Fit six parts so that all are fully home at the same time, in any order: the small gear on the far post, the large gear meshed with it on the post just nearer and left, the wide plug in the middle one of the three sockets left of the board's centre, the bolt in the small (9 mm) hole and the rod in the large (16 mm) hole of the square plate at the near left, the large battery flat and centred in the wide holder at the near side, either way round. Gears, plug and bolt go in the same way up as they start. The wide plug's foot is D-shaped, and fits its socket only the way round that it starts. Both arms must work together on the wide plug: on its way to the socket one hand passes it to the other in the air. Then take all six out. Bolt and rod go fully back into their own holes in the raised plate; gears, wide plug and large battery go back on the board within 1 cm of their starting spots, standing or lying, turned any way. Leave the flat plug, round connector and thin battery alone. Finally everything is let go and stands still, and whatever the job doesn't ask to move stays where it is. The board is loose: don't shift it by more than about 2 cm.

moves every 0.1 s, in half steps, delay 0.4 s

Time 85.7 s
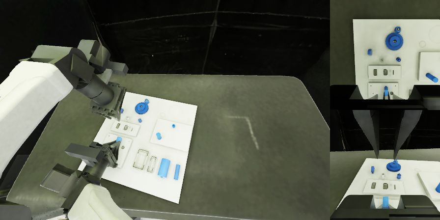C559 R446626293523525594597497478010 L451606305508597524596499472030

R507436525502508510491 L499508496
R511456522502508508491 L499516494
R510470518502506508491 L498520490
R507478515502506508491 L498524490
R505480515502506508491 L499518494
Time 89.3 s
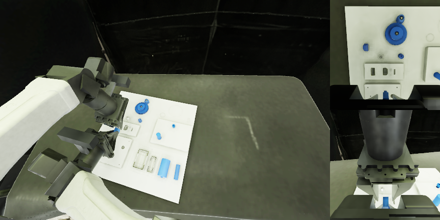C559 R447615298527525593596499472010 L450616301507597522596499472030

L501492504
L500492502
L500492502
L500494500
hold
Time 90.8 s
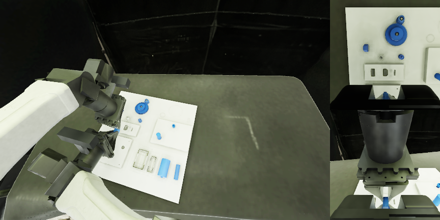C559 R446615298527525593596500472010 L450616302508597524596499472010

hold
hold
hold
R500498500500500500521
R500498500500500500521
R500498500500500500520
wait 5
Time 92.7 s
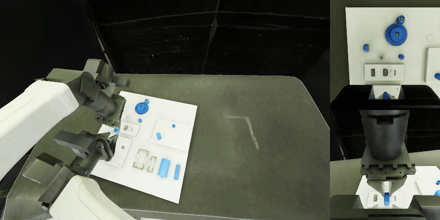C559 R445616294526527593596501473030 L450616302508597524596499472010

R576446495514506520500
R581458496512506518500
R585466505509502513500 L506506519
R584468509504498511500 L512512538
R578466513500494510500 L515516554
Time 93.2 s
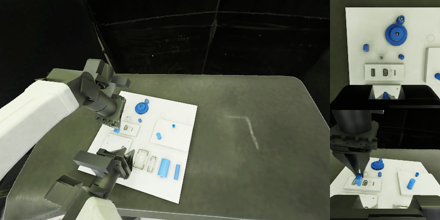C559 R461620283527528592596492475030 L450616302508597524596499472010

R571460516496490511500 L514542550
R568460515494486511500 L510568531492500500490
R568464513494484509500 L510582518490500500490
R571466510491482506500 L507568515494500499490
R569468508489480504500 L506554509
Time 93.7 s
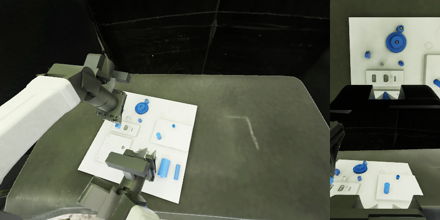C559 R481618282527529592596494474030 L451615307508596528596500472010

R569468506486478503500 L505540503494500501490
R573470506486476503500 L505534503494500501490
R574474503484474501500 L504534501492500502490
R574478501484474499500 L504534499492500500490
R573480499483474497500 L504530499492500500490
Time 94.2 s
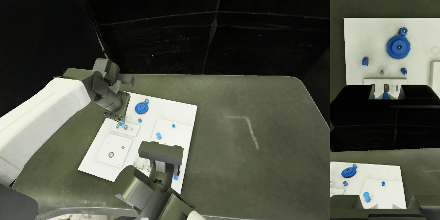C559 R496612284521535591598497479030 L452622310508596527596500472010

R574486493481472496500 L504518499
R577494486476470493500 L504504501
R580502482474470491500 L505496503
R580506480471470490500 L505494503
R575506478471470490500 L503494504
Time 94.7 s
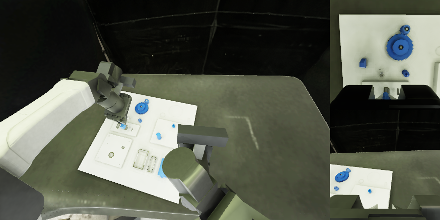C559 R514603288510541590599501489030 L452626310508597524596499472010

R573502479474470491500 L503494504
R566488482478470494500 L503494504
R558478484483472497500 L503494504
R538478484487474498500 L503494504
R527484484490476500500 L502496502
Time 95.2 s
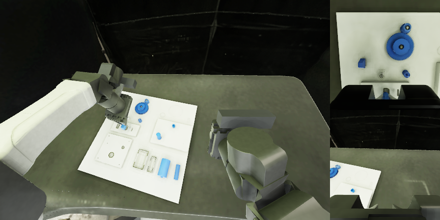C559 R533601289503551586600499497030 L452627310508597524596499472010

R521490483490480500500
R525492485492484500500
R522490487494488499500
R518492490494490499500
R514492491494490499500
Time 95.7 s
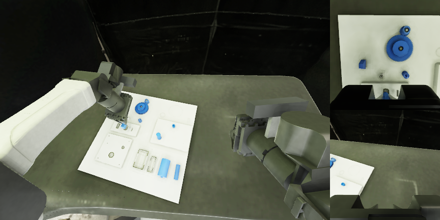C559 R545598289495558581600499507030 L452626311508597525596499473010

R514492491494492499500
R515496493494494499500
R516500491493494497500
R513502491491494498500
R509504492492496500500
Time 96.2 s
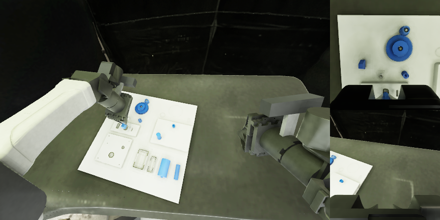C559 R550597288492559580599499511030 L452626311508597525596499472010

R503504493494496499500
R501506494494498499500
R503508493494498499500
R503508493494498499500
R503506495494498499500
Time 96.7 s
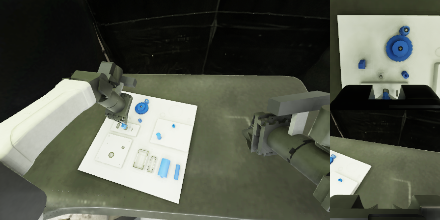C559 R553596288490559580599498513030 L452626311508597525596499472010

R501504496
hold
hold
hold
hold
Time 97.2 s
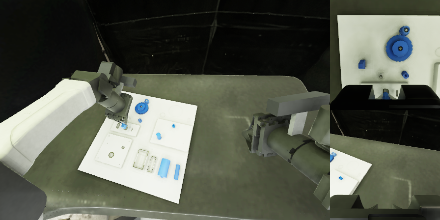C559 R553597288490561578599498514030 L452626311508597525596499472010

hold
L500504498
L501506496
L501508496
L502510498
L500512498
L500514498
L500516498
L500518498
L500518498
L500520498
L500522500
L500524502
L501524504
L501526504
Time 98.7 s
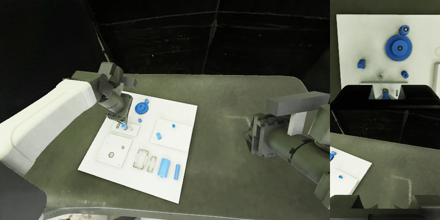C559 R553597287489562578599499515030 L453626310508597524596499472010

L501526504
L500524502
L501522504
L501520504
L501520504
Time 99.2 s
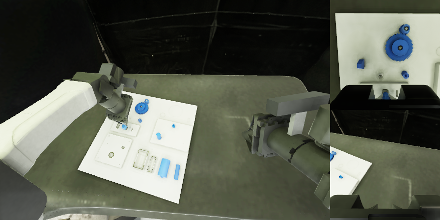C559 R553597287489562578599499515030 L452627310508597524596499472010

L500520502
L500518502
L500518502
L500518500
L500518500
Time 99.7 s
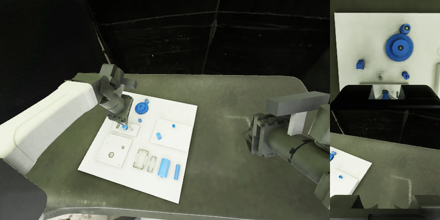C559 R553597287489562578599499515030 L453628310508597524596499472010

L500516500
L500516500
L500516498
L500516500
L500516500
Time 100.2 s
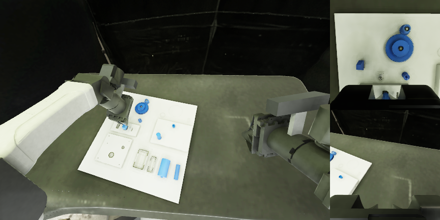C559 R553597287489562578599499515030 L453628311508597525596499472010

L500516500
L500516498
L500516498
L500514498
L499514496
L499512496
L499512496
L499512496
L499512496
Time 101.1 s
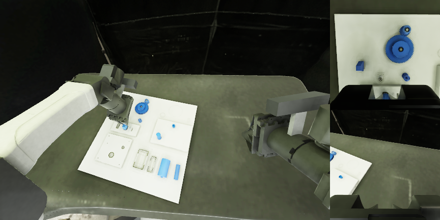C559 R553597287489562578599499515030 L453628311508596525596499472010

L499512496
L497512496
L499512496
L499512496
L499510494
L498506492
L498508492
L498508492
L498510492
L498512492
L498512492
L498512490
L498510490
L498510490
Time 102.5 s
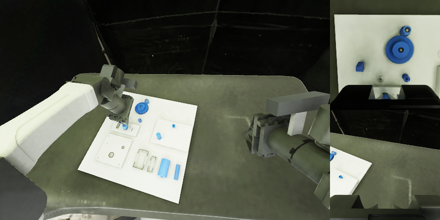C559 R553597287489562578599499515030 L453629311508596526596499472010

L498510490
L498510490
L498510490
L498510490
L498510490
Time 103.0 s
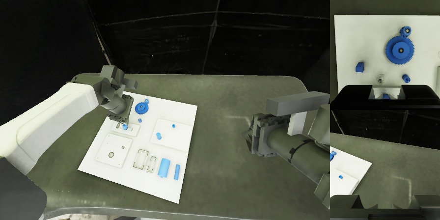C559 R553597287489562578599499515030 L453629311509596526596499473010

L498510490
L498510490
L498510490
L498510490
L498504492
L499496494
L499490496498500500490
L500482498
L500480498502500500490
L500476500506500499490
L496476499514500497490
L494474499521498494490
L494474499527498492490
L494476499529498492490
L494478501527498492490
L492478502525498491490
L494480501517498492490
L494482501511500494490
L498482500505500497490
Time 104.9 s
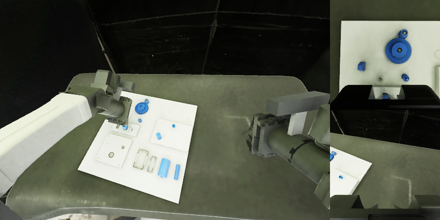C559 R553597287489562578599498515030 L453628311511591539596500472010

L498476500
L496472501
L494472501
L496472501
L498474500
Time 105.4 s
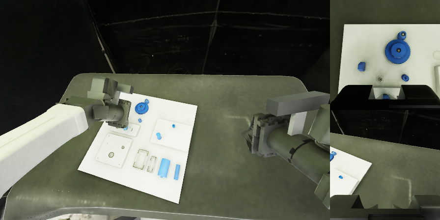C559 R553597287489562578599498515030 L453629311513588546596500472010

L498474500
L498476500
L498480500
L498488500
L496496503
L497498505
L497498507
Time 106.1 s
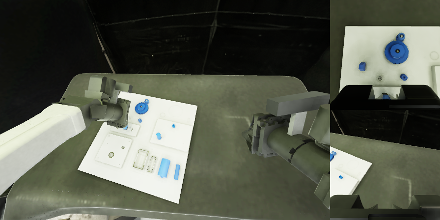C559 R553597287489562578599498515030 L453627311515587547596499472010

L497498507
L496500503
L496504501
L496504501
L498504500
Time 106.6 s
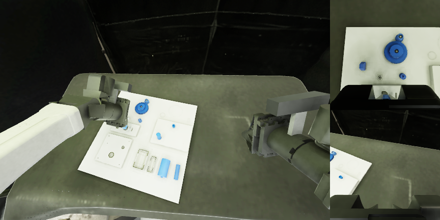C559 R553597287489562578599498515030 L453626311515587547596499472010

L498504500
L498504500
L498504500
L496504501502498500490
L494504501
L496504501
L498506500
L500508500
L500510500
L502510500
L502512500
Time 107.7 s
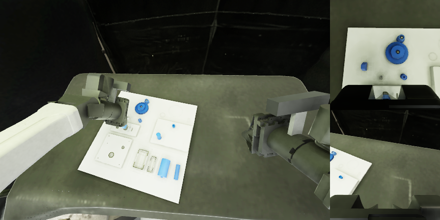C559 R553597287489562578599498515030 L453625311515587547596499473010

L500512500
L500510500
L500510500
L500510500
L500508500
L502504502
L501498504
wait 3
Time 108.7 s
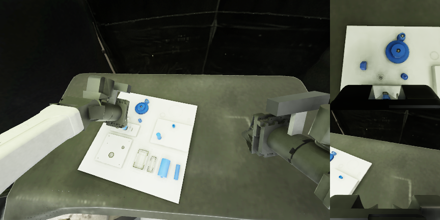C559 R553597287489562578599498515030 L453627311515587547596499473010

hold
L504502499500502500490
L506504499
L506504499
L505506497
L504508497
L504508499
L504508499
L504510499
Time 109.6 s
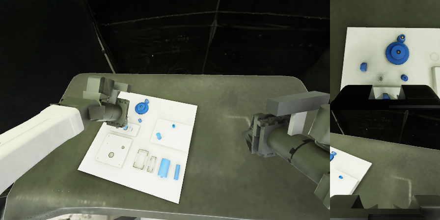C559 R553597287489562578599498515030 L453627311515586548596499473010

L504512499
L504514497
L504512499
L504512499
L504510499
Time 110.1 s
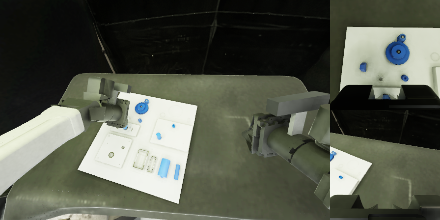C559 R553597287489562578599498515030 L453628311515586549596499473010

L504510499
L504510499
L504510499
L504510499
L504510499
L502510500
L502508500
L500508500
L500508500
L500508500
L502504500
L502502500
hold
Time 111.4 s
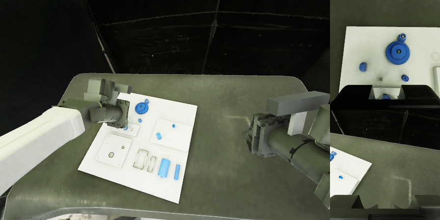C559 R553597287489562578599498515030 L453628311515586549596499473010

hold
L500498500502500500520
L500498500502500500520
L500498500500500500519
hold
L500496498
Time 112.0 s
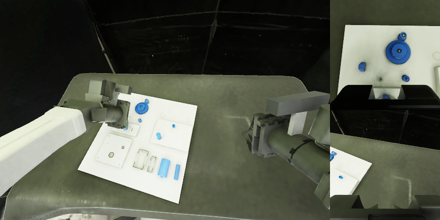C559 R553597287489562578599498515030 L453629311515586548596499473010

L500496498
L500470498
L500446498
L500436498
L500432498
L526436488504496499500
L551438481508492498500
L558438482510492498500
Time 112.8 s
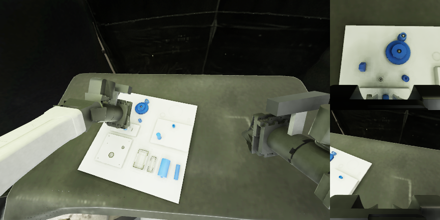C559 R553597287489562578599498515030 L453628312515586548596499473030

L572436485516486497500
L573440487522480496500
L572442491525474495500
L580446494529472494500
L581452498533468493500
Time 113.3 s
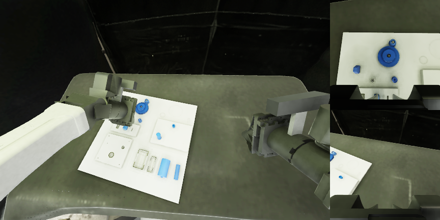C559 R553597287489562578599498515030 L460623311515585550596499473030

L570456502533468493500
L570460502533468491500
L571458506535466491500
L569462506535468491500
L574474503531470492500
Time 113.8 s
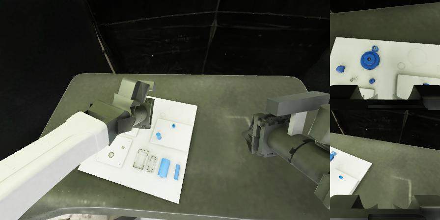C559 R553597287489562578599498515030 L477619308509579560598502482030

L577488505529470492500
L577500509525472493500
L560516512521476494500
L540518516519480492500
L521518520516484491500
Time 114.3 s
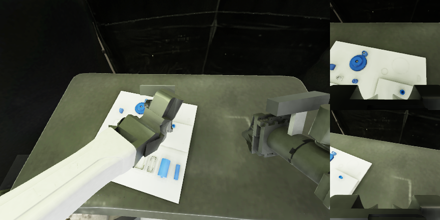C559 R553597287489562578599498515030 L492615306502567574600502496030

L514518520514488491500
L513522512511492494500
L509528504505494497500
L508528498
L505528497
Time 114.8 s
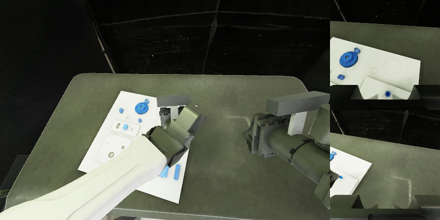C559 R553597287489562578599498515030 L501621307495561579600501505030

L505526497
L505528497
L505526497
L505522495
L505516495
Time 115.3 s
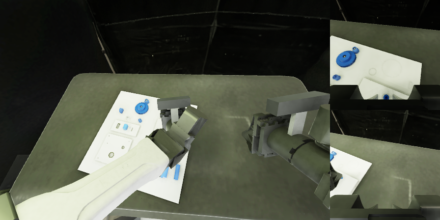C559 R553597287489562578599498515030 L502624308494559581600500507030

L505510497
L505510495
L505510495
L503510495
L501508496
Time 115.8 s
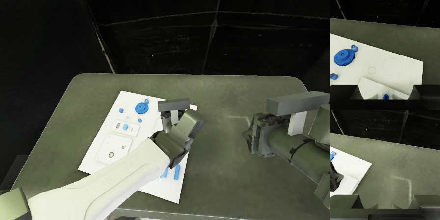C559 R553597287489562578599498515030 L502627308494559581600499508030

L498504498
hold
hold
hold
hold
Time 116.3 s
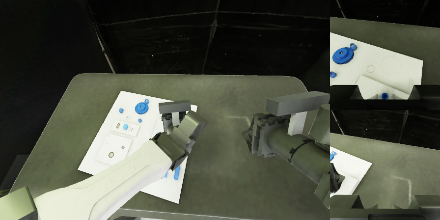C559 R553597287489562578599498515030 L503628308494558581600499508030

L500498500500500500470
L500498500500500500470
L500498500500500500484
L502498500500500500491
L502498500500500500491
L502498500500500500491
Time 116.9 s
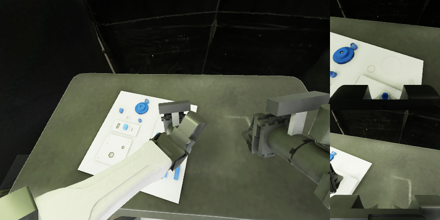C559 R553597287489562578599498515030 L502628307493558581600499508012

L500466500
L500434500
L500422500
L500412500
L482396493
L465376489
L441380480501504496491
L423396475499510496491
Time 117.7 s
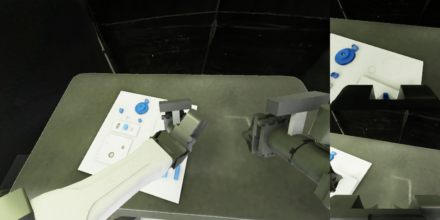C559 R553597287489562578599498515030 L502626308492559580600501509009

L414430471494514499491
L403470463487518505491
L408492460483524508491
L415496456485526505491
L420488459488528502491
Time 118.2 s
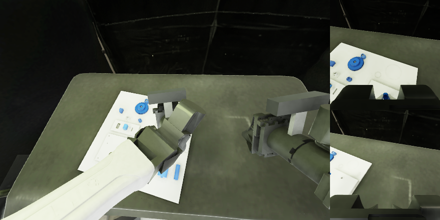C559 R553597287489562578599498515030 L496609305495557582600497508009

L423484463490530500491
L430484465492530500491
L430490467494530499491
L430498465494532499491
L434500467493532497491
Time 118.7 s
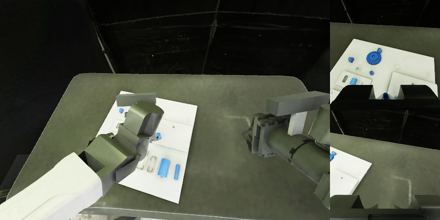C559 R553597287489562578599498515030 L478610298499564577600501500009

L437508472495530497491
L448510476499530496491
L456514476500528498491
L472506483504524497491
L489502496507520496491
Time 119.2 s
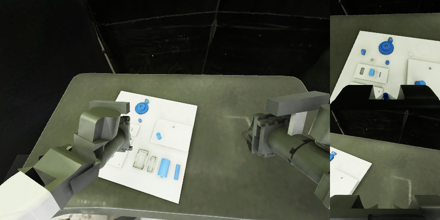C559 R553597287489562578599498515030 L462613292506570571599501490009

L500502502509516496491
L501504506509512496491
L500502508509510496491
L498502509509508496491
L498504509507506496491
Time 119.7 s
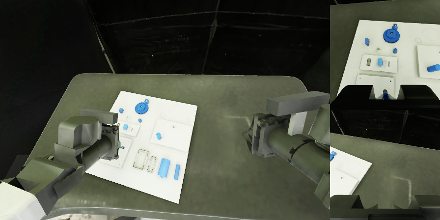C559 R553597287489562578599498515030 L452620287513574566598501480009

L500506508505506497491
L497508507505506497491
L497510507504506497491
L496508503
L499502504
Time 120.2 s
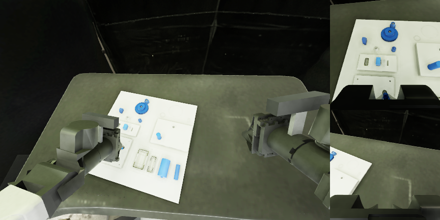C559 R553597287489562578599498515030 L453623287516573567597500477009

L499498504
L497496505
L496498503
L496498503
hold
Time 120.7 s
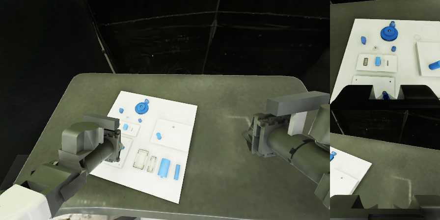C559 R553597287489562578599498515030 L453625287516572567597500476009

hold
hold
hold
hold
hold
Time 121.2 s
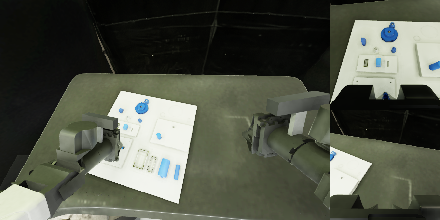C559 R553597287489562578599498515030 L452624288518572567597499475009

L498500500
L498504500502498500491
L498506500
L498508500
L498504502
L501504504
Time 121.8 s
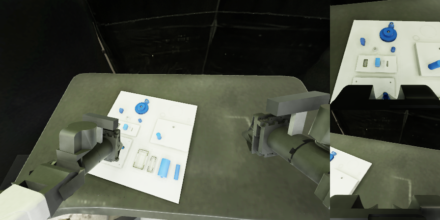C559 R553597287489562578599498515030 L452625288519572567597499474009

L501504504
L500506502
L500508502
L500510500
L500510500
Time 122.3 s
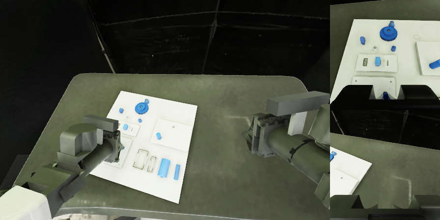C559 R553597287489562578599498515030 L452626287519571568597499474009

L500510500
L500510502
L500510502
L500510500500500500491
L500508500504500499491
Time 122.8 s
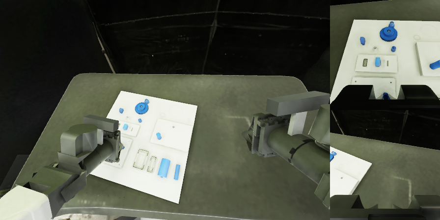C559 R553597287489562578599498515030 L452626288519570568597499474009

L500506498510500498491
L500504498514498497491
L498498498520498496491
L498496498522498496491
L498496498518498496491
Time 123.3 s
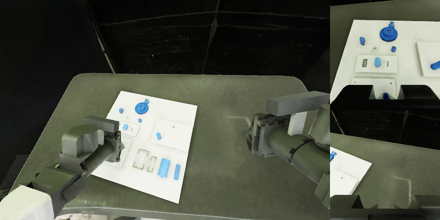C559 R553597287489562578599498515030 L452627288519569569597499474009

L498500498514498497491
L498500500508498498491
hold
hold
hold
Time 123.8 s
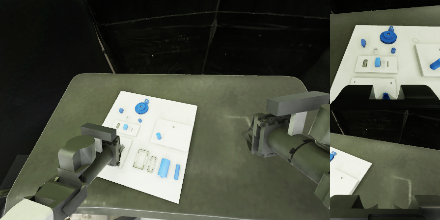C559 R553597287489562578599498515030 L452628288521561577597499474009

hold
L498500500500498500519
L500500500500498500519
L500500498500498500518
hold
hold
